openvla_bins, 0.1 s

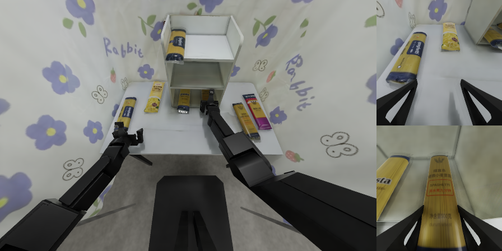R 132 -152 723, 1 -46 89, 100 3 0, 62. L -304 27 587, -1 -52 85, 100 -1 0, 88. Base. Camera 587, 1 -50 -87

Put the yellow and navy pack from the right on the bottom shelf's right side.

128 128 128 128 128 128 77 128 128 128 128 128 128 226 128 128 128
